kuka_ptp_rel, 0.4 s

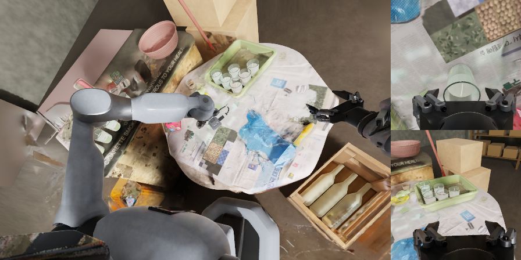R joints -87 -35 8 105 107 26 -24, 524 -364 271, 76 45 -47, 51 -86 0, 89. L joints 140 78 -77 -85 -9 26 55, 541 94 77, 26 25 -93, -70 72 -1, 89. Camera 151 -217 868, 36 40 -84, 17 -91 -37

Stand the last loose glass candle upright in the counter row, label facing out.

R: GRIP(89.8)
L: PTP_REL {A1 3.90, A2 -0.74, A3 -1.60, A4 2.90, A5 3.56, A6 -0.98, A7 0.77}
L: GRIP(84.0)
